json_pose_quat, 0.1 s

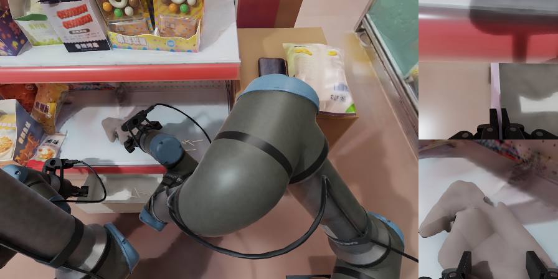R 544 242 200, 60 50 -62, 68 -73 7, 60. L 355 443 88, 21 -11 -97, 2 -99 11, 5. Camera 68 -21 945, 51 0 -86, -2 -100 -1
{"right": {"position": [0.544, 0.242, 0.200], "rotation": [0.131, -0.832, -0.345, -0.414], "gripper": 0.060}, "left": {"position": [0.355, 0.443, 0.088], "rotation": [0.056, 0.993, 0.013, 0.105], "gripper": 0.005}}

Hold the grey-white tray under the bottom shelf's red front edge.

{"right": {"position": [0.560, 0.238, 0.200], "rotation": [0.121, -0.843, -0.351, -0.389], "gripper": 0.059}, "left": {"position": [0.355, 0.444, 0.088], "rotation": [0.056, 0.993, 0.014, 0.105], "gripper": 0.004}}
